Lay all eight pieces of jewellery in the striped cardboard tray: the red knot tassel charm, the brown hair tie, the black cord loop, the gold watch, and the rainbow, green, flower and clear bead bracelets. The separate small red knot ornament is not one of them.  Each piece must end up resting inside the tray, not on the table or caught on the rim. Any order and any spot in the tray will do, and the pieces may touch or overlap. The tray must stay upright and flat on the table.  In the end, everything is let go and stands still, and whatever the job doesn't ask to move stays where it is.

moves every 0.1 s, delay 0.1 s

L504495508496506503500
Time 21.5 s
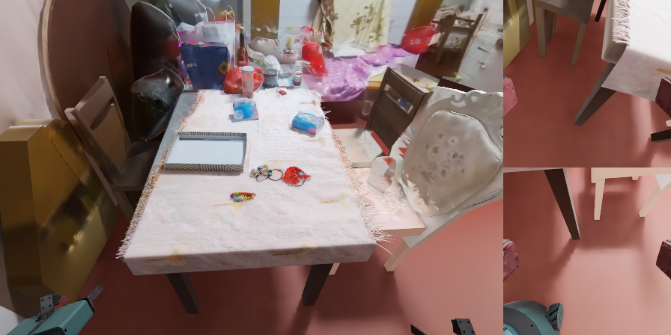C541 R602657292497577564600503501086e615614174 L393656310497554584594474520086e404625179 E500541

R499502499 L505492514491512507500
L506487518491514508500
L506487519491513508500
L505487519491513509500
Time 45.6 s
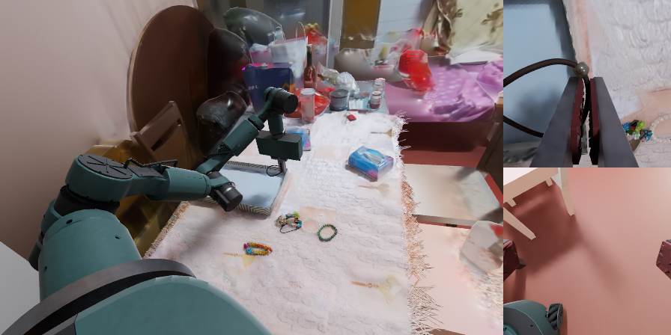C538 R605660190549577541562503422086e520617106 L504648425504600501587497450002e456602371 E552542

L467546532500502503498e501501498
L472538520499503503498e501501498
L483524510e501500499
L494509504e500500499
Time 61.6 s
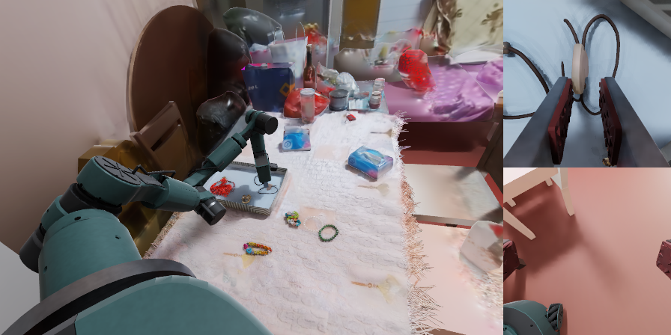C538 R605660190549577541562503422086e520617106 L489656422501600500510500401015e443609370 E552542

L508454486500508500540
L514455474500516500540
L509476484501510500534
L503494496501503500516
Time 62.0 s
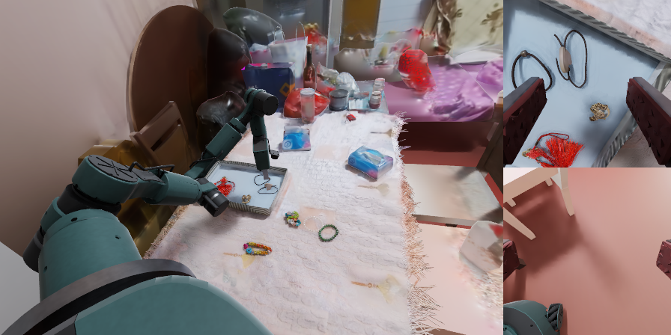C538 R605660190549577541562503422086e520617106 L492639415501600501497501400061e446606372 E552542

hold
hold
hold
L512516482500504501500e505512489
L538546437501513503500e515538464
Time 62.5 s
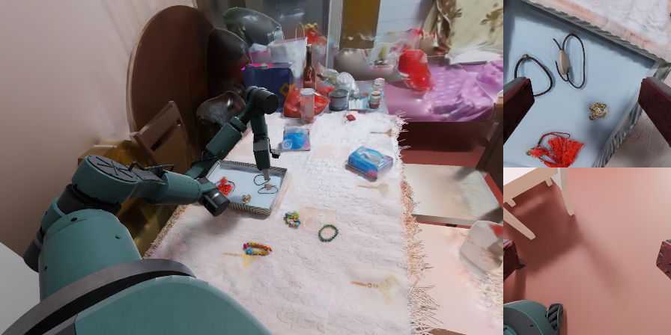C538 R605660190549577542562503422086e520617106 L493641413500600501494501400064e448610367 E552542

L554562397500519501500e519554442
L542547407498516498500e514543447
L517519458498506499500e506518476
L503504492
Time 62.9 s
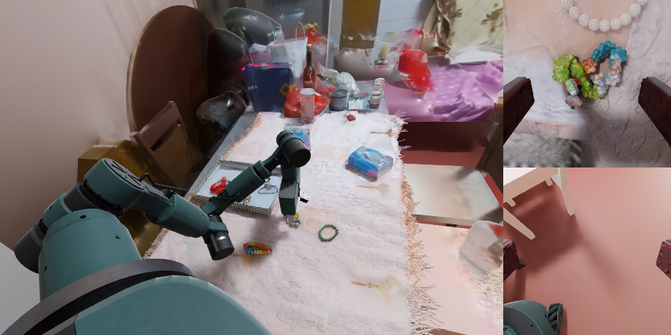C538 R605660190549577541562503422086e520617106 L511659380500600500474500404064e453623353 E552542

hold
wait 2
L499505502499503499500
L498510504499507499500
L498513503500505500500
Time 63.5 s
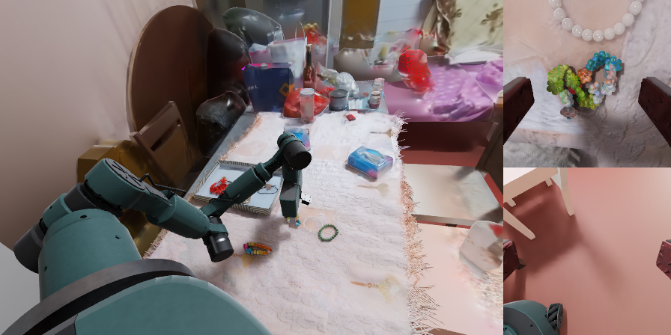C538 R605660190549577541562503422086e520617106 L510661382502600500469501405064e452624352 E552542

L499513502
L499512500
L499510500
L499507500500501500492
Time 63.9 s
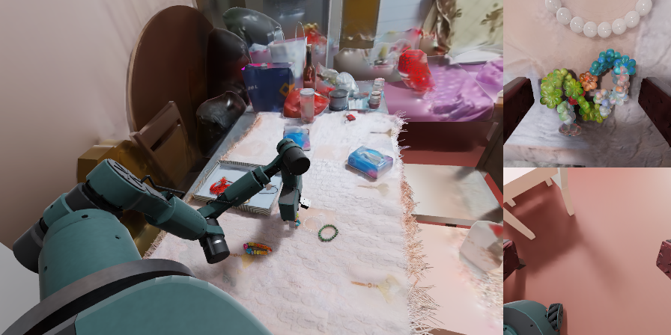C538 R605660190549577541562503422086e520617106 L510666382502600500469501405064e450625352 E552542

L500504500500501500492
L500502500500500500460
L500501500500500500460
L500500500500500500460
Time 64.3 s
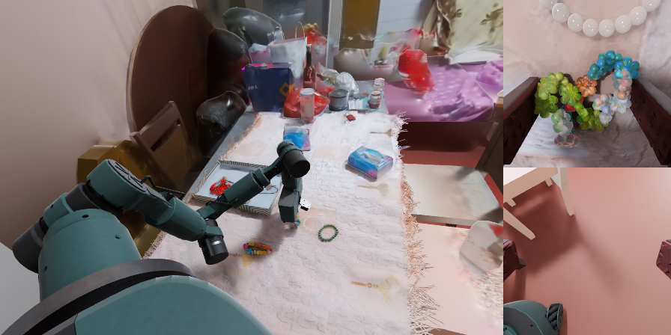C538 R605660190549577541562503422086e520617106 L510667382502600500468501405049e449625352 E552542

L500500500500500500460
L500500500500500500460
L500493500
L500485500
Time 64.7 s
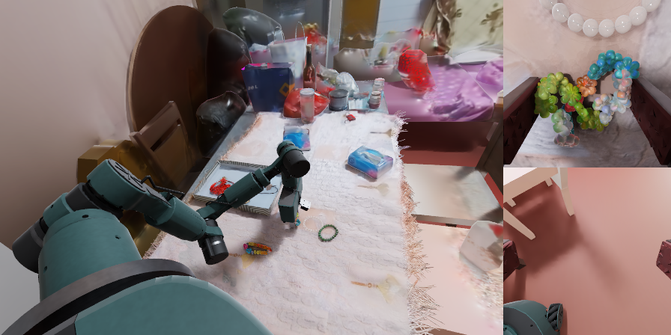C538 R605660190549577541562503422086e520617106 L510666382501600500468501405049e450624353 E552542

L499470501
L498457502
L490454514500492500490
L482456525500484500490
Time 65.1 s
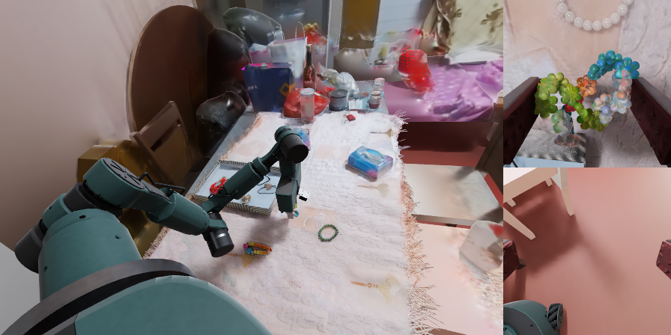C538 R605660190549577541562503422086e520617106 L508651384501600500472500404049e453621356 E552542

L488476516500490500490
L497493505
hold
hold
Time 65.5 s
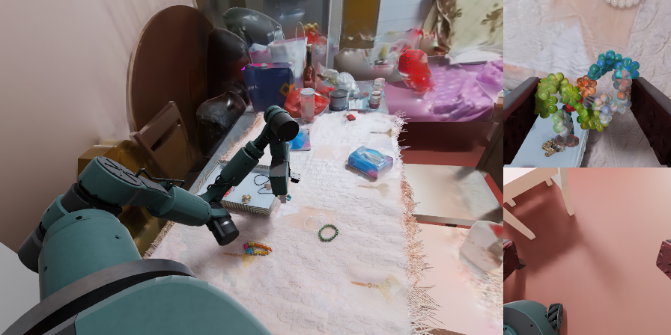C538 R605660190549577541562503422086e520617106 L504644389501600501481501402049e454617359 E552542

L496503510500497500490e498499501
L483510536500490500490e493497506
L465518564500483500490e486494510
L447524578501479500490e483492513
L436526573501479501490e482492512
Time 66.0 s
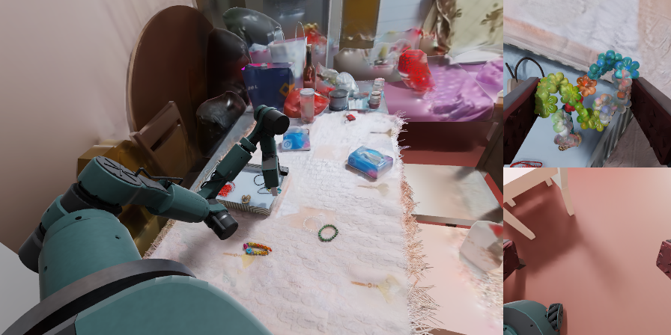C538 R605660190549577541562503422086e520617106 L491652412501600500503500400049e450616362 E552542

L438523557500482501490e485492510
L458515533500489500490e491495506
L484505512500496499490e496498502
L498500503
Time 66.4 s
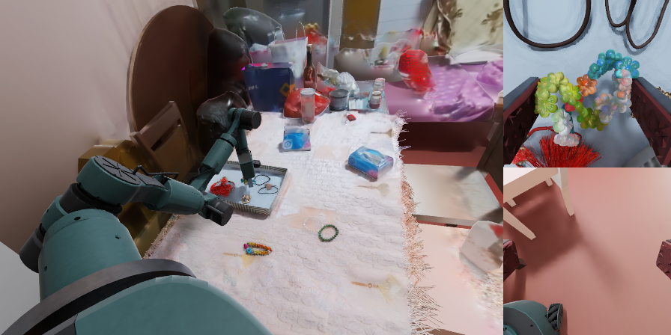C538 R605660190549577542562503422086e520617106 L472658428500600501520501402049e445614365 E552542

hold
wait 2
L500504500
L500509499
L500510500
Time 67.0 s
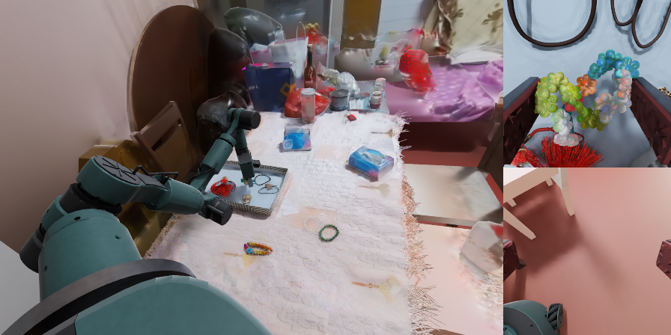C538 R605660190549577541562503422086e520617106 L473659428501600501520501402049e445614365 E552542

L500510500
L500510499
L500510499
L500508500
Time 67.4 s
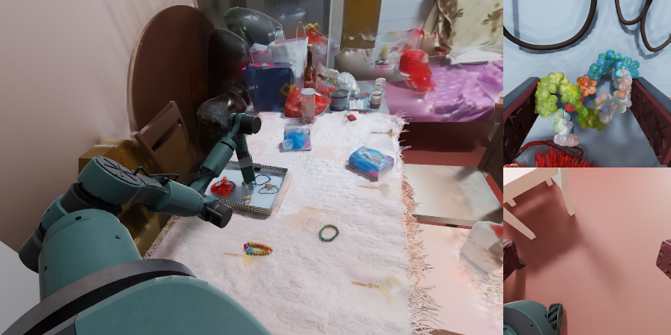C538 R605660190549577541562503422086e520617106 L473664428501600501520501402049e444615364 E552542

L500507500
L500505500500500501514
L500503500500500501513
L500493500500500500509
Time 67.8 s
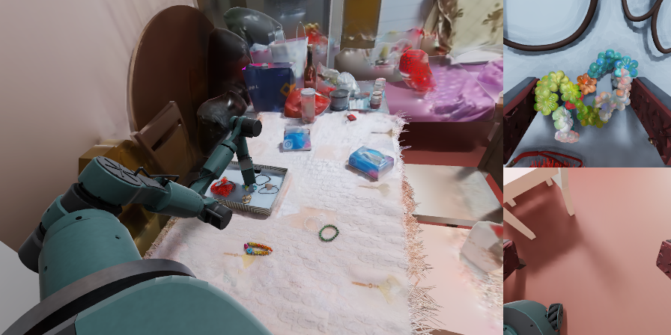C538 R605660190549577541562503422086e520617106 L473666428500600501520501402062e444615364 E552542

L500485500
L501471499
L502458498
L513454489500508500515
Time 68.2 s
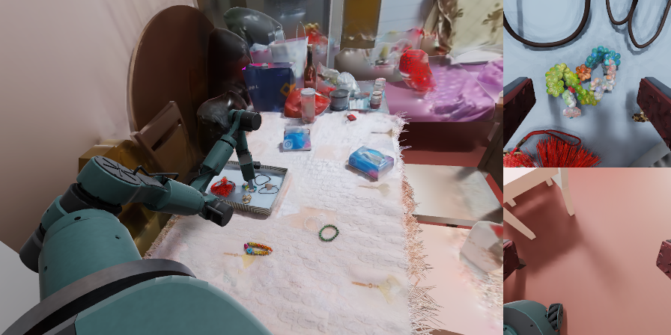C538 R605660190549577541562503422086e520617106 L473654427500600501520500402062e446613365 E552542

L522456479500517500515
L515476486500511500505
L504495497
hold
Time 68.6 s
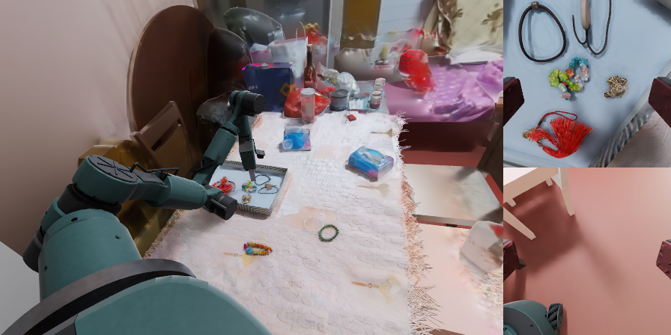C538 R605660190549577541562503422086e520617106 L479643422500600501505501400077e450611366 E552542

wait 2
L510506492500503501500e505504495
L537521470499512503500e519514481
L567535441499521503500e534523464
L586538417499527501500e542527449
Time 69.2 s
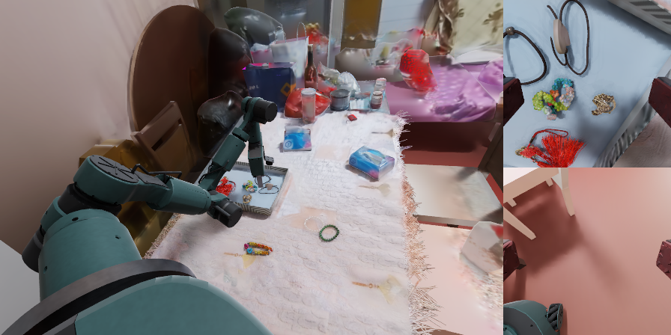C538 R605660190549577541562503422086e520617106 L494651410497600501489500401077e457615358 E552542

L588530406499528499500e542523444
L573516415499523497500e534515450
L545506444499515496500e521508467
L518501477500506498500e508503486
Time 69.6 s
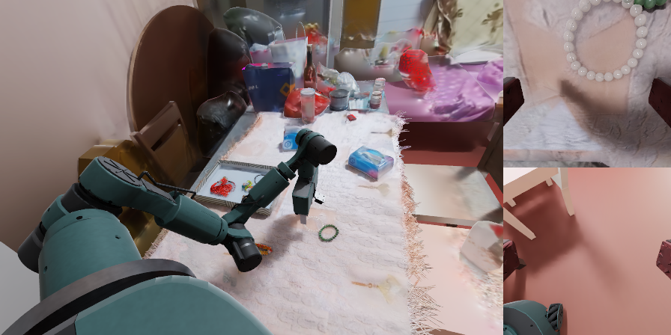C538 R605660189549577541562503422086e520617106 L525659376501600500456501410077e470622341 E552542

L503501496
hold
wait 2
L498506500
L498511500
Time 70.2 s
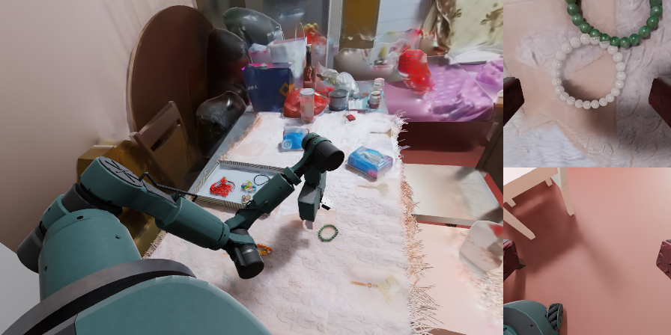C538 R605660190549577541562503422086e520617106 L525659375501600501456501410077e471623339 E552542

L498514500499501500500
L499514500
L499512499
L499510499
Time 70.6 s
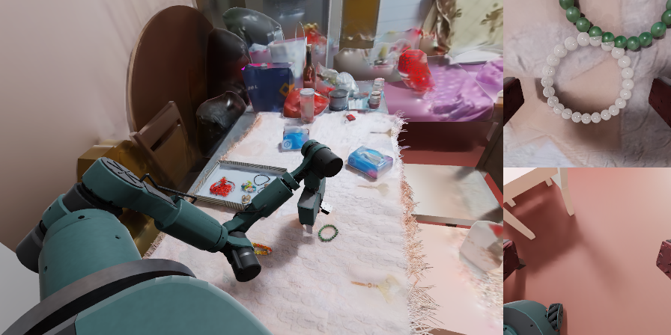C538 R605660190549577541562503422086e520617106 L525665375501600500456501410077e469624338 E552542

L500507500500500500491
L500505500500500500491
L499502500500500500460
L499500500500500500460
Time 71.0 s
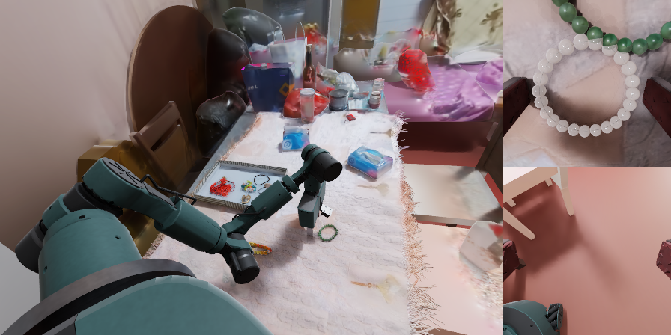C538 R605660190549577541562503422086e520617106 L525667375501600500456501410061e469625337 E552542

L500500500500500500460
L500500500500500500460
L500500500500500500460
L500493500
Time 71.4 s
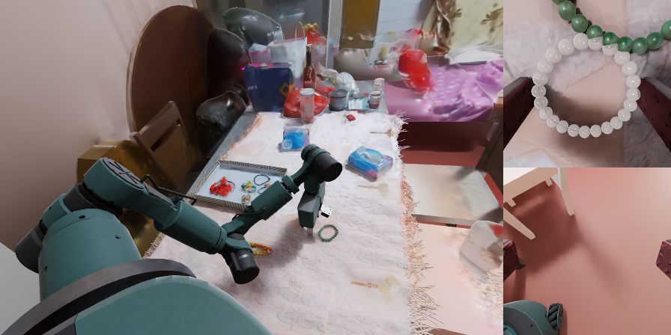C538 R605660190549577541562503422086e520617106 L525667375501600500456501410061e469625338 E552542

L499486500
L499470502
L498457503
L490454513500492500490
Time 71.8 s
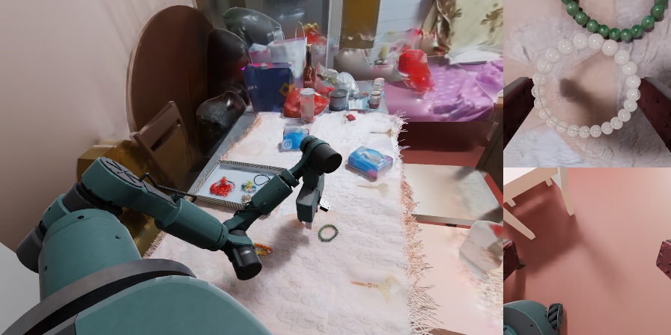C538 R605660190549577541562503422086e520617106 L523656376501600500455501410061e471622340 E552542

L481457523500483500490
L488475515500489500490
L497493505
hold
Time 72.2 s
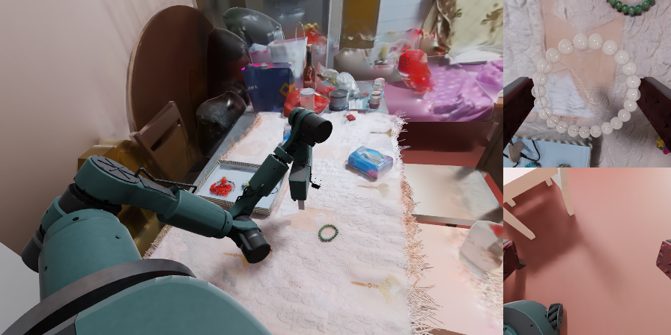C538 R605660190549577541562503422086e520617106 L519644382501600500470500405061e474617345 E552542

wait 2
L496503508501498501490e497499504
L485510531501493502490e489497516
L468517559501485504490e480492530
L449520580501478504490e471486540
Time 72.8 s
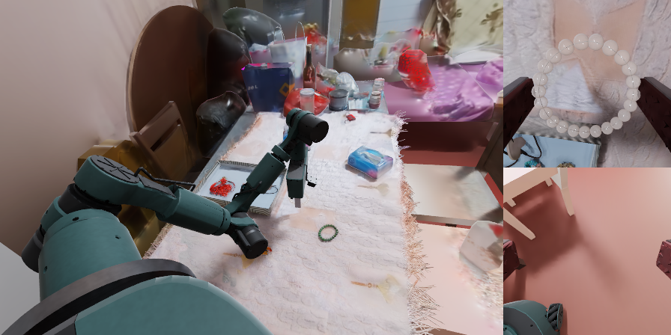C538 R605660190549577541562503422086e520617106 L512649394497600500480500402061e469615351 E552542

L432518590501474503490e464481545
L420513591501471501490e460476545
L417508582501471498490e460473540
L422503567502473496490e463474533
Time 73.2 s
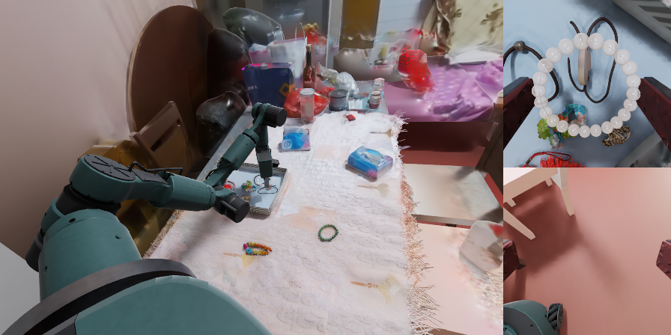C538 R605660190549577541562503422086e520617106 L480656431496600499520500402061e455607367 E552542

L439499548502479496490e471479523
L461498528501487497490e482485514
L485498511501495498490e493494505
L498499502
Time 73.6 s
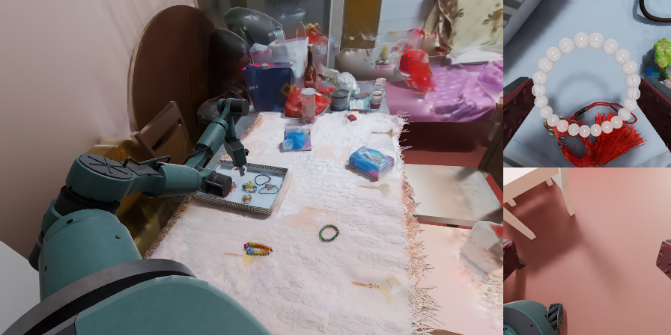C538 R605660190549577541562503422086e520617106 L462655445500600501541501409061e445601374 E552542

hold
hold
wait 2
L500505500
L501510500499500501490
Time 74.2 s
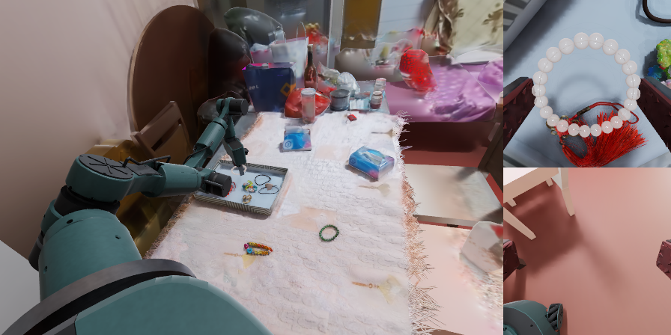C538 R605660190549577541562503422086e520617106 L462656445500600501541501409061e445601375 E552542

L501511500
L501510501
L500510501
L500511500
